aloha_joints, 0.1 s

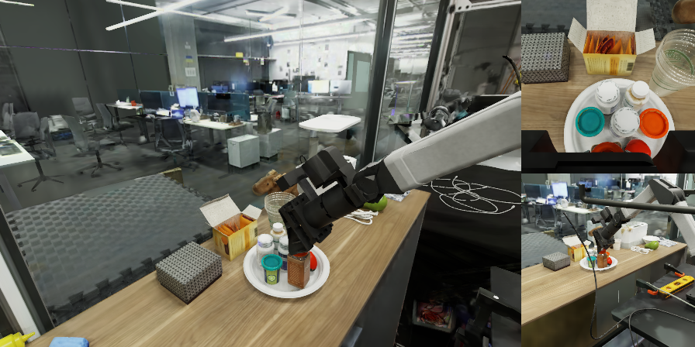R joints 1 128 90 -6 1 0, 557 12 107, 72 1 -70, 2 -100 0, 40. Camera 300 416 472, 63 -69 -36, -75 -66 -2
[0.024, 2.233, 1.575, -0.112, 0.009, 0.001, 0.54]

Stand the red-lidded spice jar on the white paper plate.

[0.026, 2.247, 1.572, -0.077, 0.012, 0.000, 0.00]
